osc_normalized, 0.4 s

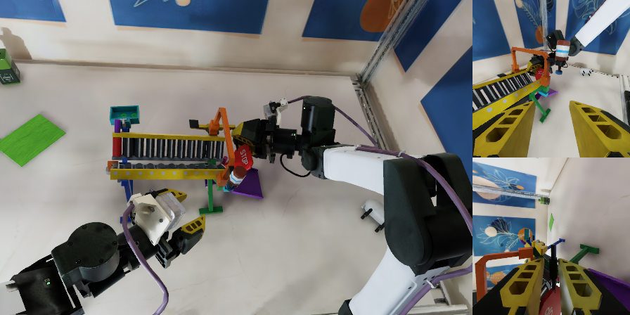R 411 -104 130, 29 92 -25, 2 -27 -96, 18. L 214 -2 187, 61 -77 -17, -79 -62 0, 46. Camera -1 -2 699, 53 -14 -84, -8 -99 12

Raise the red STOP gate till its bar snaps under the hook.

[0.007, 0.010, 0.031, 0.031, -0.021, -0.036, 0.63, 0.000, 0.000, 0.000, 0.000, 0.000, 0.000, 0.01]
